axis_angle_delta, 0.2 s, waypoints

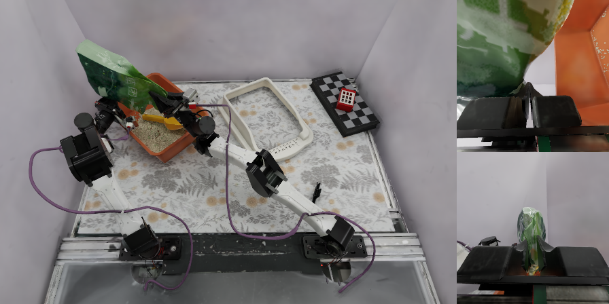R 443 280 284, 40 61 68, 86 -51 -5, 13. L 535 473 179, 89 -44 9, 11 2 -99, 0. Camera -178 34 940, 51 1 -86, -1 -100 -1

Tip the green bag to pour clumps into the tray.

right position: -2.6 -1.6 0.5; rotation: 0.88 -0.46 0.10 10.5; gripper: 0.0
left position: -0.6 -0.8 3.3; rotation: 0.73 -0.66 -0.17 9.3
